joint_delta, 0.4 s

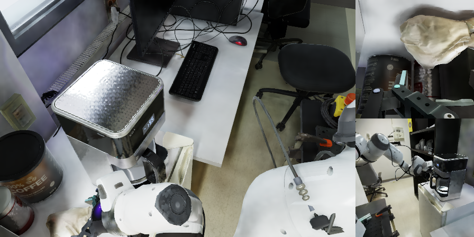R joints 59 72 -35 -80 40 182 10, 765 377 107, 72 7 -68, -11 99 -1, 88. Camera 463 524 787, 18 -61 -77, -96 -29 0

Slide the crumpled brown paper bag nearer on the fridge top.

R496502498504499487511500
